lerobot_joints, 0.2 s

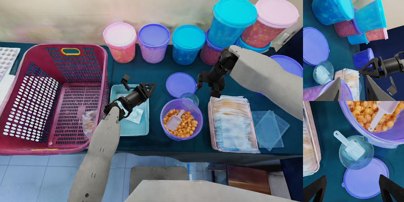R joints -44 -48 64 92 25 43 78, 530 -199 234, -15 16 -97, 18 97 14, 71. L joints -14 14 -9 -112 80 37 -8, 504 65 305, 69 -68 -25, -8 -41 91, 34. Torso joints -88. Base. Head 0 66. Camera 166 61 895, 41 1 -91, 1 -100 0
{"right_j1.pos": -44.1, "right_j2.pos": -48.0, "right_j3.pos": 64.4, "right_j4.pos": 91.5, "right_j5.pos": 24.9, "right_j6.pos": 42.8, "right_j7.pos": 77.8, "right_grip.pos": 79, "left_j1.pos": -13.8, "left_j2.pos": 13.7, "left_j3.pos": -9.2, "left_j4.pos": -112.5, "left_j5.pos": 80.4, "left_j6.pos": 36.5, "left_j7.pos": -7.9, "left_grip.pos": 38, "t1.pos": -87.6, "forward.pos": 0.0, "left.pos": 0.0, "turn_left.pos": 0.0, "pan.pos": 0.0, "tilt.pos": 66.2}

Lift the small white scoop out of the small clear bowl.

{"right_j1.pos": -44.1, "right_j2.pos": -48.0, "right_j3.pos": 64.4, "right_j4.pos": 91.5, "right_j5.pos": 24.9, "right_j6.pos": 42.8, "right_j7.pos": 77.8, "right_grip.pos": 80, "left_j1.pos": -13.8, "left_j2.pos": 13.7, "left_j3.pos": -9.2, "left_j4.pos": -112.5, "left_j5.pos": 80.4, "left_j6.pos": 36.5, "left_j7.pos": -7.9, "left_grip.pos": 39, "t1.pos": -87.6, "forward.pos": 10.1, "left.pos": 0.4, "turn_left.pos": 0.0, "pan.pos": 0.0, "tilt.pos": 66.3}
